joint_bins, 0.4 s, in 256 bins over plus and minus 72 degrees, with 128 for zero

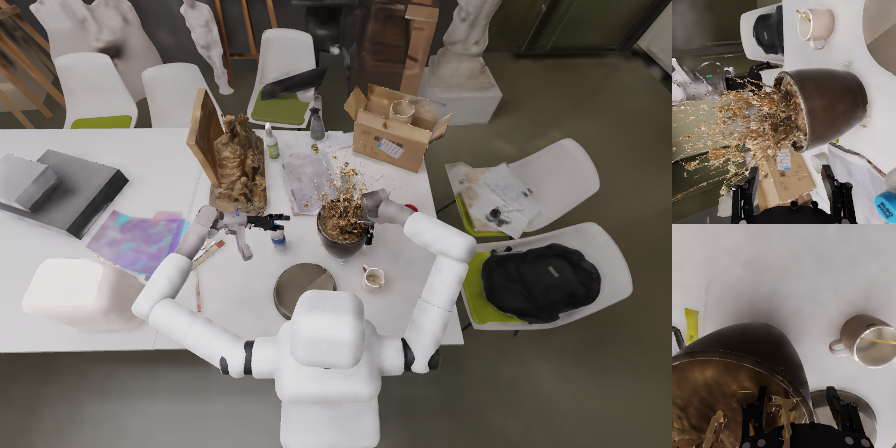R joints 121 22 -137 -80 -135 -20 -63, 481 -148 198, 4 5 -100, -96 -26 -5, 66. L joints -89 62 96 -77 26 -63 5, 483 163 298, 16 -91 -39, 0 40 -92, 70. Camera -113 -5 1343, 49 -2 -87, -2 -100 1

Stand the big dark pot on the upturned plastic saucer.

128 128 128 128 128 128 128 238 106 88 148 147 87 152 70 254
